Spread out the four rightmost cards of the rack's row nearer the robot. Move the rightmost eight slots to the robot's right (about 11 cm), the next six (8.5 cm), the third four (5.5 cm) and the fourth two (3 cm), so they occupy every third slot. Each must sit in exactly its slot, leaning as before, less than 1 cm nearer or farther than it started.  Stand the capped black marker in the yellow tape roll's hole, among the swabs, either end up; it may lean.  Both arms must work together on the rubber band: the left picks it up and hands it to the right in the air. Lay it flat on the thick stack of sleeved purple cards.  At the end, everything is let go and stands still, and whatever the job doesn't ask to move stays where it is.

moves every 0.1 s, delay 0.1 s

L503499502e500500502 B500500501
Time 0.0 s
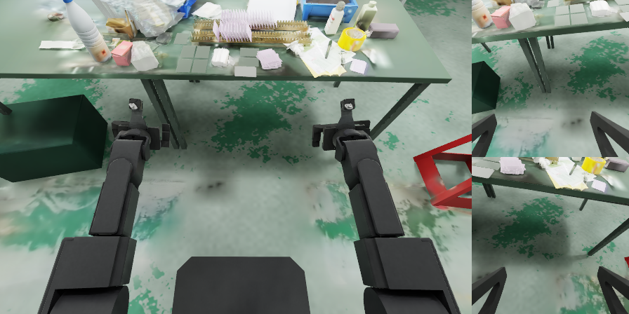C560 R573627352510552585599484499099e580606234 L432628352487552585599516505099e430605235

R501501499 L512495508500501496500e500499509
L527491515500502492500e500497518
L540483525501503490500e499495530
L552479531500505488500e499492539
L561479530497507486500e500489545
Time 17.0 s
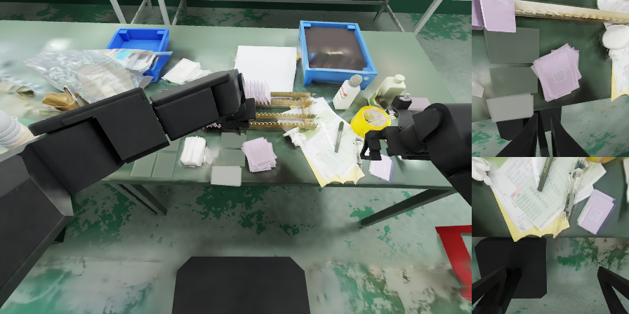C561 R591618322500599517600499501099e628577245 L504627345522597500597478501014e434568304

B520496500
B520496500
B520496500
B520496500
B520496500
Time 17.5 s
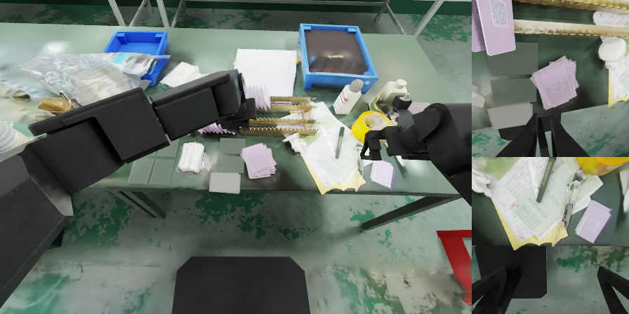C561 R590614317501599517600499500099e626573240 L503623342522597500597478500014e433564301

B520496500
B520496500
B520496500
B520496500
B520496500
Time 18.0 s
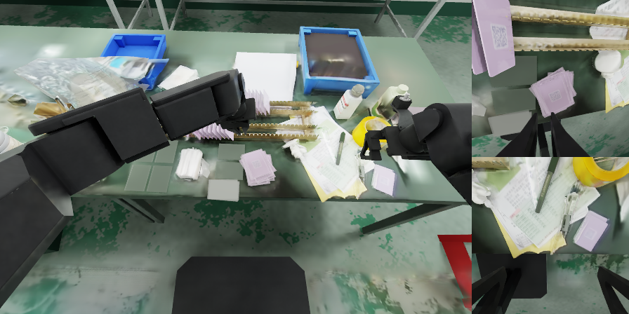C560 R591615313501599517600499498099e625574235 L504625339522597500597478498014e433565299

B520496500
B520496500
B520496500
B520496500
B520496500
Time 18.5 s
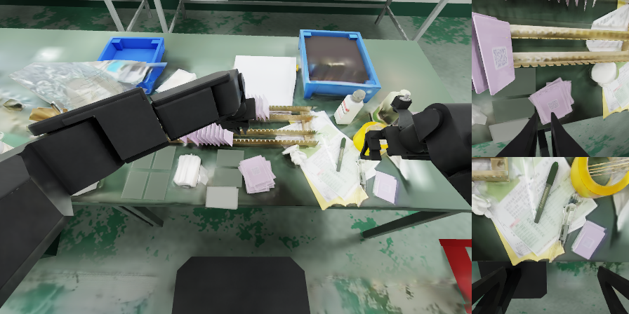C560 R590618313501599517600499498099e624576235 L503627339522597500597478499014e432568299

B520496500
B520496500
B520496500
B520496500
B520496500
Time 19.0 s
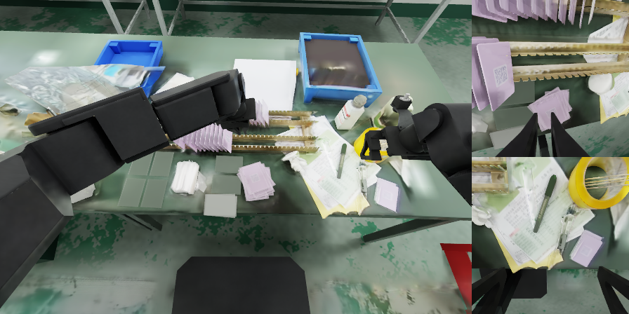C560 R597614313501599517600499499099e633572236 L510623339522597500597478499014e440564298

B520497500
B520497500
B520497500
B520496500
B520496500
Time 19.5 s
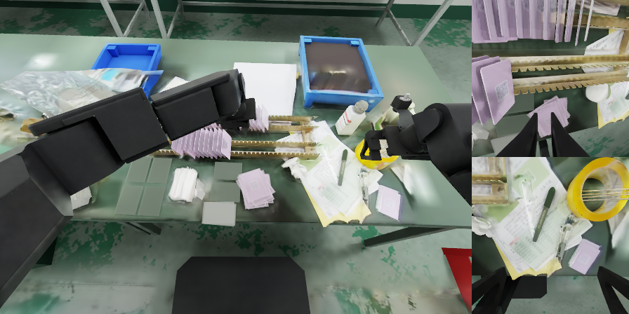C560 R592613317500599517600499501099e629571240 L505622341522597500597478501014e435563299

B520496500
B520496500
B520496500
B515497500
B510497500
